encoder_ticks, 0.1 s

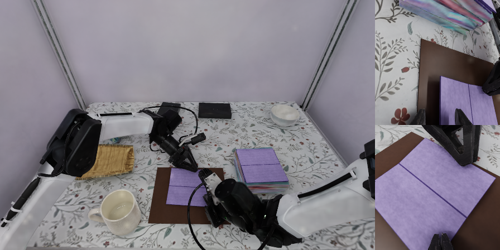R joints 62 104 35 29 17 14, 236 -60 17, 61 50 -61, 64 -77 0, 0. L joints -35 150 121 -48 56 33, 349 -20 23, -38 -74 -55, -83 2 55, 28. Camera -81 -20 578, 77 4 -64, 4 -100 -1
2749,3236,2450,2381,2244,2212,0,1648,3754,3419,1504,2686,2419,28

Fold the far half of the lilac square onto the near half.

2751,3237,2454,2366,2248,2215,0,1639,3722,3354,1548,2680,2417,29
